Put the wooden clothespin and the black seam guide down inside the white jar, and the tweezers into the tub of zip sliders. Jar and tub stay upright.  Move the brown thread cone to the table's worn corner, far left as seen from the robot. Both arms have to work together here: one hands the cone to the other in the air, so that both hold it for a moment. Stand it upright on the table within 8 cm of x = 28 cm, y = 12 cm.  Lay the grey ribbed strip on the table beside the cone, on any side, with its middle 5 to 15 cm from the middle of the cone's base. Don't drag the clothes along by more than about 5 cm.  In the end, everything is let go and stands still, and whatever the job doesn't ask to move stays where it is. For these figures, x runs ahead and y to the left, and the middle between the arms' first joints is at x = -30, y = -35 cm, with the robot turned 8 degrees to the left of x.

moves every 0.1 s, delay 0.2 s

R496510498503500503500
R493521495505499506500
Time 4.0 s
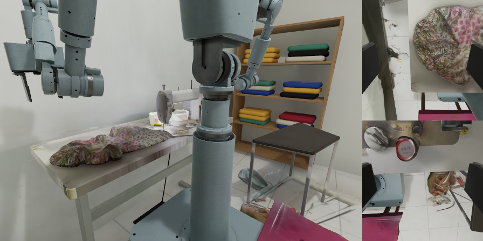C516 R542531544502600500568498573088e590520516 L375526416499600501564500576088e418508369

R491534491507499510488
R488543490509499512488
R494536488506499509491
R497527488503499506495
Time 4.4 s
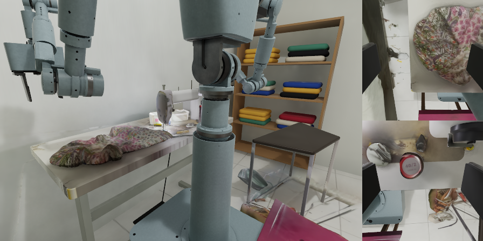C516 R538538544492599510567498574081e598522507 L375527416499600501564500576088e418508369

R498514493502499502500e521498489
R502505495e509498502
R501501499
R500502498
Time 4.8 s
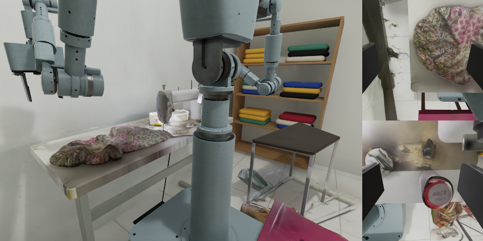C516 R536549541482597517567499574073e612523493 L375527416499600501564500576088e418508369

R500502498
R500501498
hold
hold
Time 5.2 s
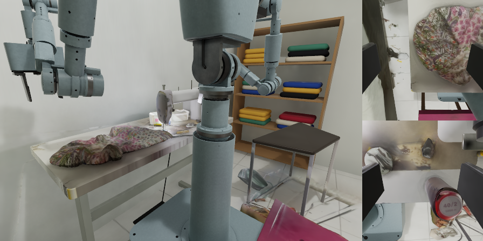C516 R536550540482597517567499574073e613523493 L375527416499600501564500576088e418508369

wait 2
R511502500498500499500
R522504500496500497500
R530506501495500495500
R534508501495500494500
R524519501497500497500
R511530501
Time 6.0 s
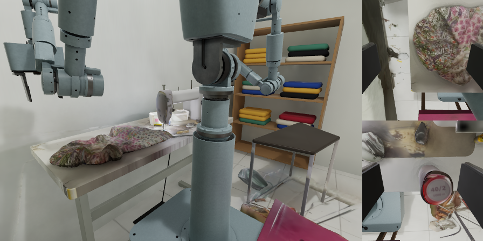C516 R545551540487599511567500575073e617522494 L375527416499600501564500576088e418508369

R506529498e518495491
R503523498e512496496
R502512499500500499460
R501504499500500499460
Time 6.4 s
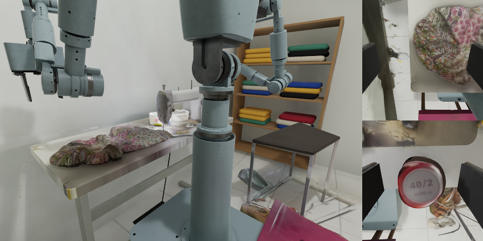C516 R549561541488599510567501575073e625520490 L375527416499600501564500576088e418508369

R499500500500500500468
R499500500500500500481
R500500500500500500481
R500500500500500500481
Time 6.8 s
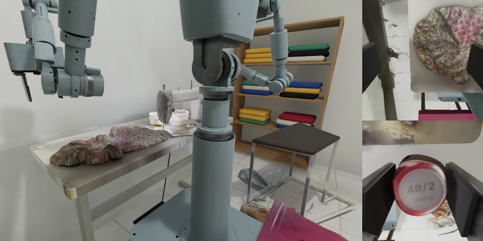C516 R550563541489599510566500575044e626520490 L375527416499600501564500576088e418508368

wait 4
R496491497 L508502506501506500500
R492482495 L515504513503512501500
R484474489500499500490 L527508522505520501500
R478469483500497500490 L537510528506526501500
R468474471501489501490 L543512532507531502500
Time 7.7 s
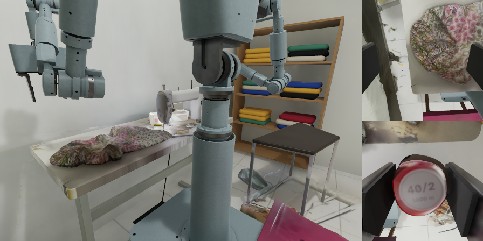C516 R548559538490599509567500575044e623521491 L378528419498600504573498568088e420509367

R463481461501482501490 L545513535507533502500
R462486454500479501490 L547513534507533501500
R462490453500480501490e469505506 L547512533508533501500e514508496
R462492452500480500490e466504505 L548512530508533502500e513508495
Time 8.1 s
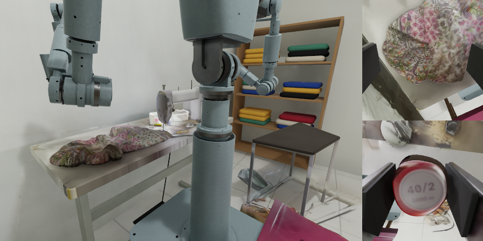C516 R535550524489599507552500585044e610523495 L396532434500599516596495528088e425514365

R461492452500479500490 L550513529507533502500
R461492451500477501490 L551513526507532501500
R461493451500475501490 L551512525508532501500
R462493451500475501490 L556512524513525494500
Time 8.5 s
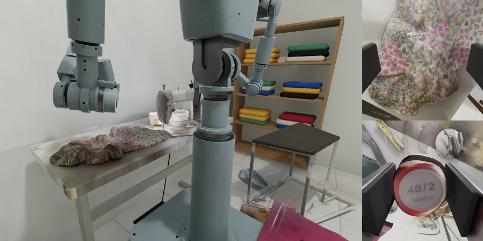C516 R519546504487599503523501597044e595525496 L417537447508596526598497478088e430517362

R462493451500475501490 L562513524516519487500
R466495456500478500490 L564514520517517484495
R470495462500481500490 L565514517517517484495
R478496473500486500490 L566513514517516484494
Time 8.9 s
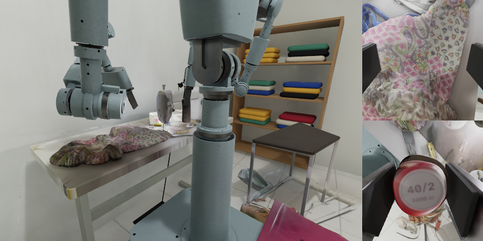C516 R504544484486599498488501599044e580524494 L441542458530587539583497444087e436520356

R485497482500490501490 L566513512516516484500
R493499491500495501490 L561512510515515486500
R498499497 L555511509514514487500
L541508506510510490500
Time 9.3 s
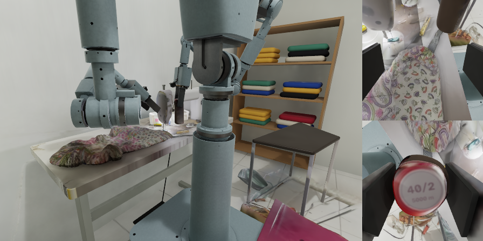C516 R496543474486599495469501595044e570523493 L469547465559565548565497424080e447524349

L527505504506506494500
L513502502503503497500
L503501500
hold
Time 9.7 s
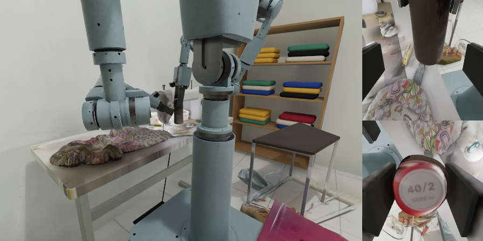C516 R495543473486599495469501595044e569523493 L484549467572551547554500416080e453525348

hold
hold
L508505505
L517510509
L524514511
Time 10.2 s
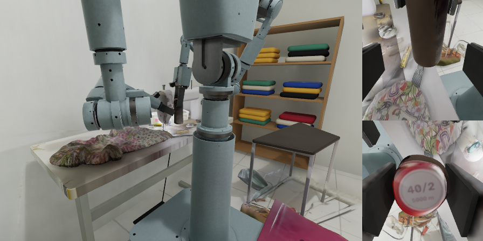C516 R495543473486599495469501595044e569523493 L485550467573550547554500416080e454525349

L527516513
L524514511
L519511509
L510506505500500500460e498500502
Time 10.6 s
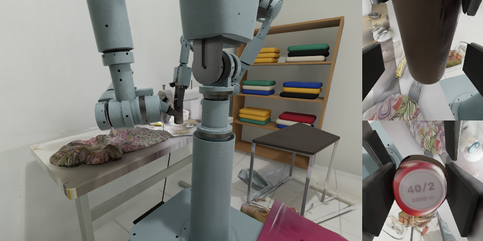C516 R495543473486599495469501595044e569523493 L494556472573550547554500416080e459526351

L503501501500500500460e493500500
L499501499500500500462
L500500500500500500476
L500500500500500500477
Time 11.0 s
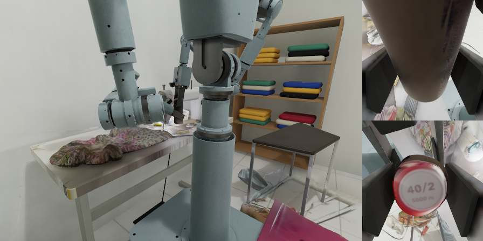C516 R495543473486599495469501595044e569523493 L499558474573549547554500416049e460526352

L500500500500500500477
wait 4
R500500500500500500523
R500500500500500500523
R500500500500500500512
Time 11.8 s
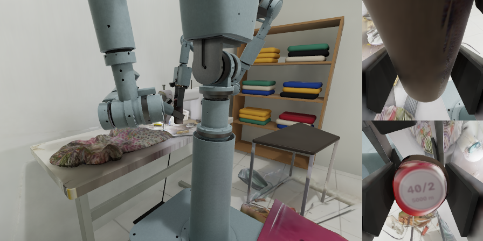C516 R495543473486599495469501595049e569523493 L499558474573549547554500416049e460526352

hold
hold
hold
R511500504
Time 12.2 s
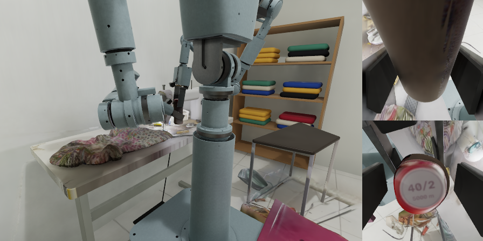C516 R495543473486599495469501595066e570523493 L498558474573550547554500416049e460526352

R523500508501501499500
R534505519501504502500
R540510526500506505500
R536523539499513511484 L490497495500499500490e488500493
R526533548498520517484 L480495490500498500490e485500487
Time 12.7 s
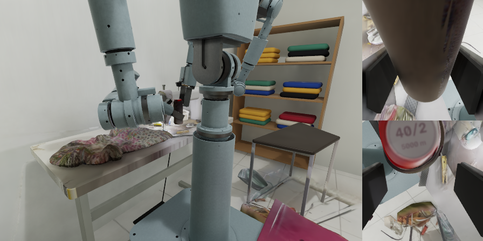C516 R505543479483598496471499596066e583524495 L499558474573550547554500416049e459526351

R526540553498523518480 L464493482499495501490
R525542554498523519485 L453490477499493501490
R510544552500520519490 L444490476500492501490
R495545550502517519493 L440491476500492500490
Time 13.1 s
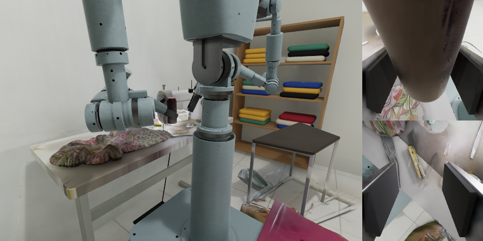C516 R513555499455589503500497600041e625520495 L488555469570550550558500419049e454525345

R477541542502514519500 L437492479500490500490
R467539537503512518500 L435494482500488500490
R462530527502508512500 L434495486500487501490
R463523519501504505500 L433497489499486501490
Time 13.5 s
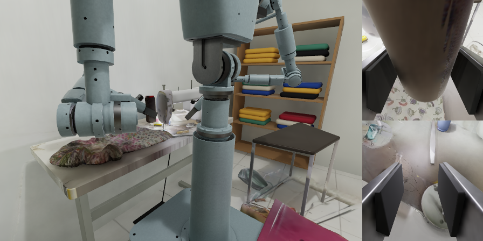C516 R507572520433572519525498597033e645511489 L462551460563550559569500427049e447524334

R466512513501501503500 L433498492500485500490
R474508508 L433500494500485500490e497498496
R487503504 L433501496500485500490e496498502
R496500501 L432499498500485500490
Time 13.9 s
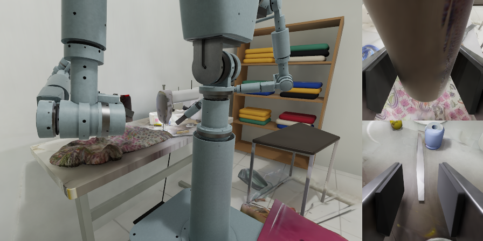C516 R493581527428566524531499595033e635517488 L434550456549551571582500443049e443522328

L432500497500485500490
L432500496500485500490
L433500496500486500490
L432499497500486501490
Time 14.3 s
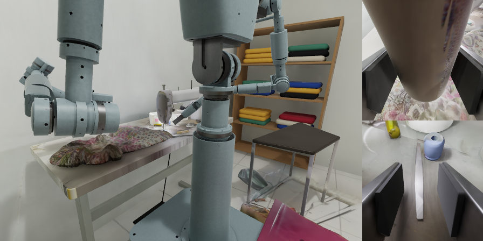C516 R490581529428565524531499595033e631518489 L406551455532551580593500463049e440521329

L432499497500485500490e488497514
L432499497500485500490e488497516
L435507496500487500490
L437516495500488500490
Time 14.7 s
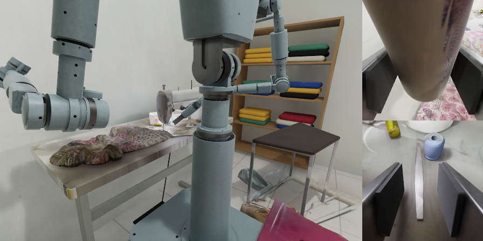C516 R490581529428565524531499595033e631518489 L377551453514551585599500483049e434519332

L449530493500493500490
L461541492
L474539493
L484532496
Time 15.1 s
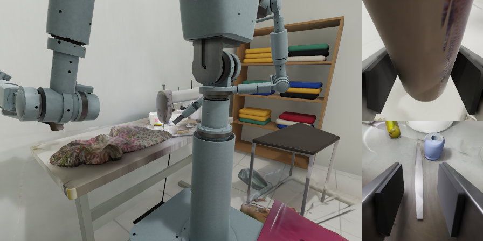C516 R490581529428565524531499595033e631518489 L355561451503551586600500496049e427517338

L493525498
L497521499
L498511500
L499502500
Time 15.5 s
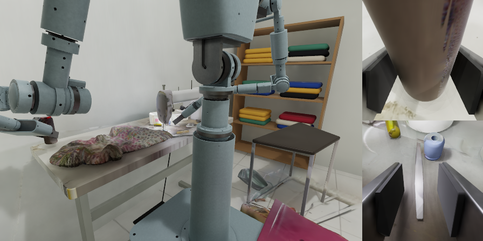C516 R490581529428565524531499595033e631518489 L349575448503551586600500497049e422514342

hold
hold
hold
hold
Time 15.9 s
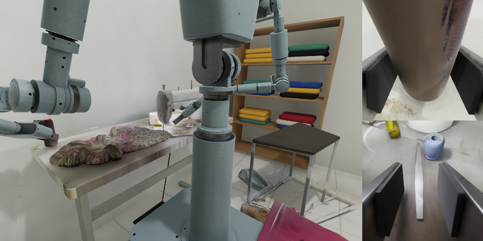C516 R490581529428565524531499595033e631518489 L348577448503551586600500497049e421514343

L500501500
L500502500
L500503500
L500503500
L500502500
L500502500
L500502500
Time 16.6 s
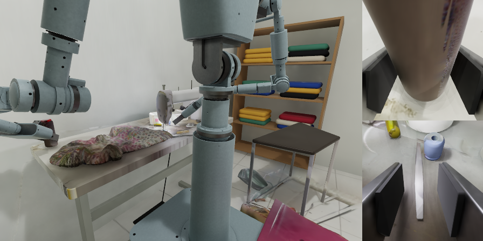C516 R490581529428565524531499595033e631518489 L348577448503551586600500497049e421514343

L500502500
L500502500
L500503500
L500503501
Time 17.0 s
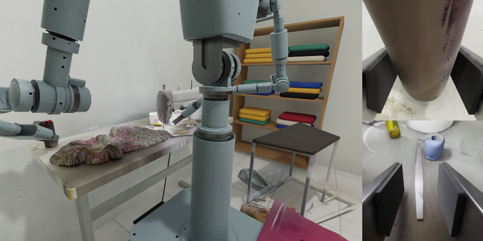C516 R490581529428565524531499595033e631518489 L348578448503551586600500497049e421514343

L500502501
L500501500
L500502500
L500503500
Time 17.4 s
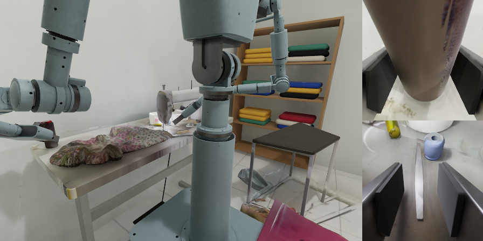C516 R490581529428565524531499595033e631518489 L348579449503551586600500497049e421513343

L500500500
L500500500
hold
hold
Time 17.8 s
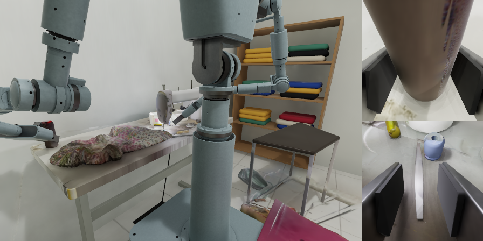C516 R490581529428565524531499595033e631518489 L348579449503551586600500497049e421513344

L500500500500500500526
L500500500500500500526
L500500500500500500516
hold
hold
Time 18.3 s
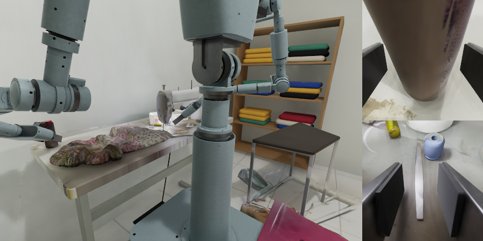C516 R490581529428565524531499595033e632518489 L348579449503551586600500497075e421513344

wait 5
R500501500
R500502500
R499502500499499500500
R499502500
R500504499
R499503500500499500500
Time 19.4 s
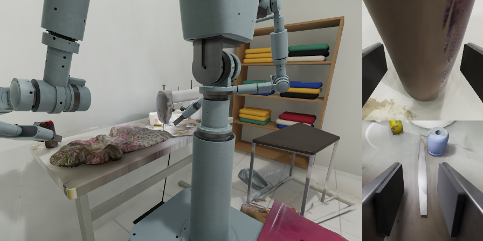C516 R490582527428565523530500595033e632518489 L348579449503551586600500497075e421513344

hold
R500501501
R500502500
R500503500
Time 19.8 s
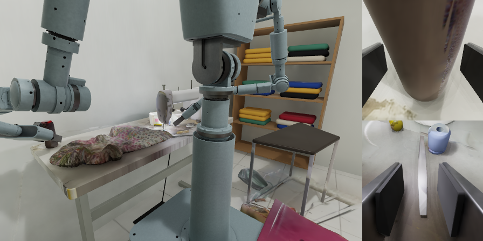C516 R490583528428566522529500596033e632518491 L348579449503551586600500497075e421513344

R500503500
hold
R500502500
R500503500
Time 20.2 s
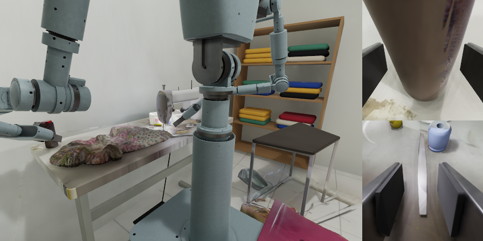C516 R490584528428566522529500596033e632518491 L348579449503551586600500497075e421513344

R500502500
R500500500
hold
hold
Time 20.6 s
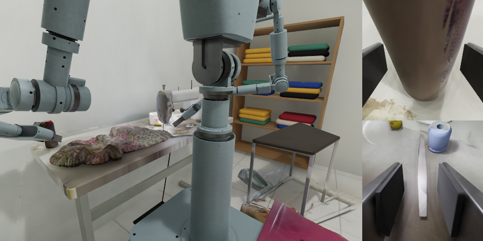C516 R490584528427565522529500596033e632518491 L348579449503551586600500497075e421513344

hold
R500500500500500500468
R500500500500500500468
R500500500500500500484
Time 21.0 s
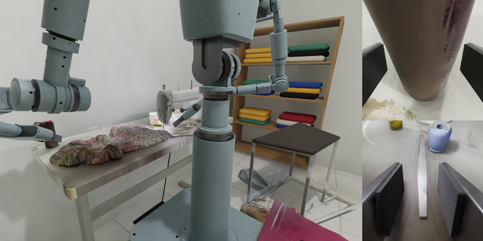C516 R490584528428565522529500596024e632518491 L348579449503551586600500497075e421513344

R500500500500500500493
R500501500500500500493
R500500500500500500493
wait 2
R510494497
R519488494
R532481490498498495493
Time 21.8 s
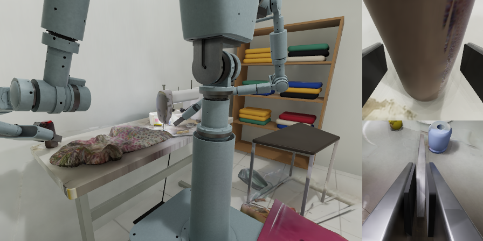C516 R490583527427565522529500596008e633518491 L348579449503551586600500497075e421513344

R540475487497497490493
R540472487496496487493
R539471487495496485493
R528476491497497489493
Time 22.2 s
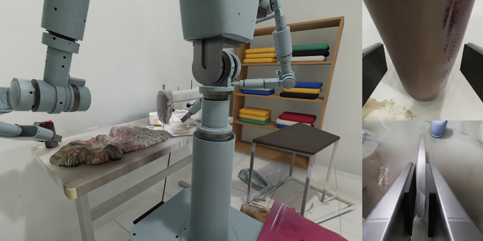C516 R504576522434574517525500597008e641513492 L348579449503551586600500497075e421513344

R518482494498498493493
R509492497499499496493
R501497500
hold
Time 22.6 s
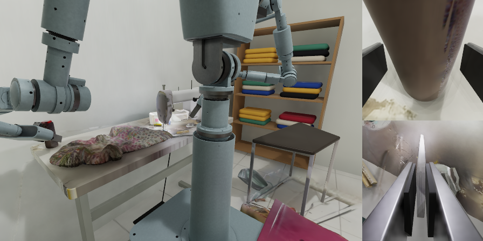C516 R516568518446584510521502598008e644511496 L348579449503551586600500497075e421513344

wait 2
R503498499500497495493 L500494490
R505496498499495490493 L500488479
R502491500499493486493 L500483467
R503489499499491482493 L499478460
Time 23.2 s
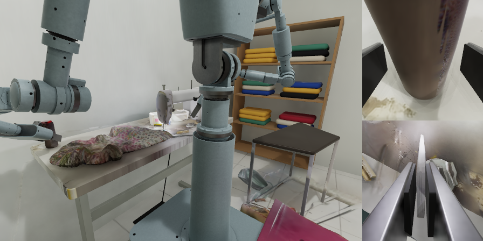C516 R518567518452587509520501598008e640513499 L348577447503550586600500497075e422514341

R500473502499492487493 L511478466499502500500
R500460505497494491493 L525479476498505501500
R501447509496495491493 L541483492497508501500
R499438511495496491493 L551485504496509501500
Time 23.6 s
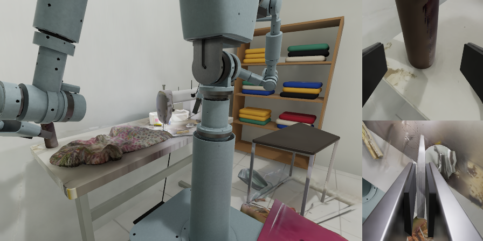C516 R521560517472596501508502600008e622518510 L350568433504551586600500495075e426515330

R496434512495496492493 L560485509496511501500
R496434512495496492493 L565484510495513501500e521507494
R494435514495496492493 L567486511495513501500e520507498
R492436516494495492493 L567487513496512501500
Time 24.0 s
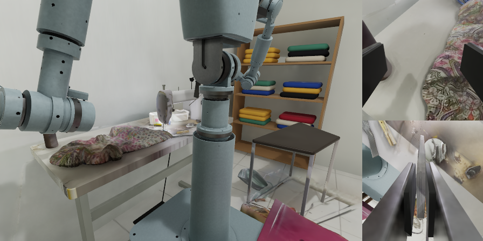C516 R522535521488599491502509600008e596517524 L373560434516556581598500480075e433517323

R481447526503492503493 L568491513497513501500
R470458535513490514493 L568494514497513501500
R470482539509489511493 L568499514498513501491
R469502540502488506493 L568501515499513501491
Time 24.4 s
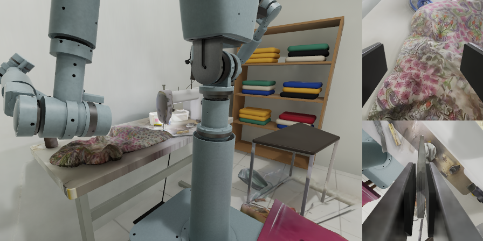C516 R516512530490599490493509599008e572507538 L401556439530561573593500462075e440520322

R471519542497488500493 L568505516499513501492e521508513
R472532541493487497493 L568507517499513501494e521508516
R474539539491486496493 L568507517499513500492
R476542538491486495493 L568508516499513500493
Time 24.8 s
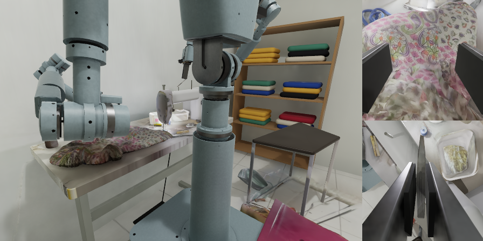C516 R503514546485598489474507596008e573501547 L429557445542564565584501445063e447522326

R480547536492486497493 L568508517499513501492
R484550534492487500493 L568508517499513501494
R490549527492488501493 L567508518499513501492
R495546520493489502493 L566508518499514500493
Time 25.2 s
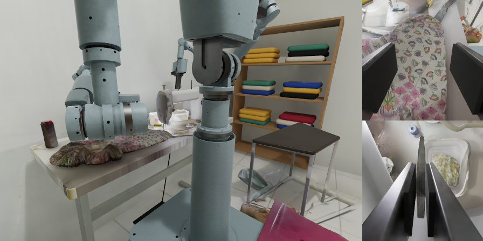C516 R493533563492596475454519587008e571496551 L458561452552566554571501430053e454525333

R498534513495493502493 L564512524499513500494
R499523508497495501493 L560515531500512501500
R499510504499497500493 L554519538500510500500
R500502501 L548522543500509500500
